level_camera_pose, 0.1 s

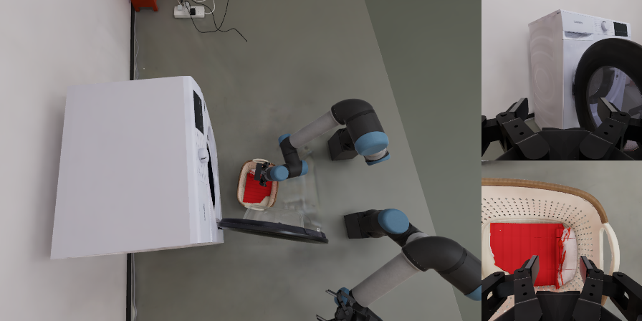R 118 1509 372, -24 95 21, 17 -17 97, 51. L 301 1095 -218, -89 3 46, 46 0 89, 85. Camera 1712, 0 96 29, 100 0 0
R530877343476595521517483597051 L575774195411503546546500589085

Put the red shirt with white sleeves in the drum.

R530881343480596521518482597051
